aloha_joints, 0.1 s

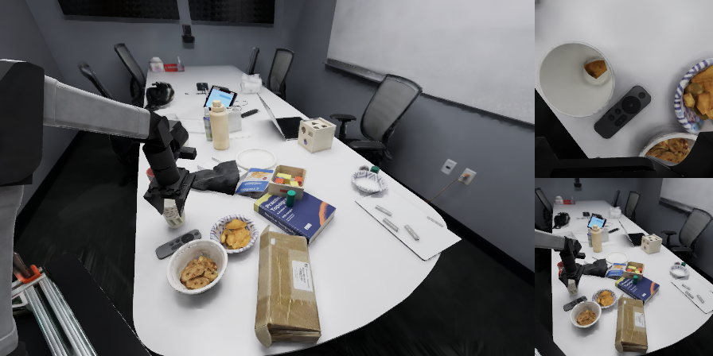R joints 24 122 91 -51 -3 -6, 356 163 147, 11 10 -99, 51 -86 -3, 52. Camera 163 -281 580, 67 45 -59, 58 -82 4
[0.422, 2.127, 1.583, -0.882, -0.045, -0.106, 0.70]

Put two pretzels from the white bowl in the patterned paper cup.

[0.292, 1.984, 1.300, -0.717, 0.005, 0.081, 0.70]
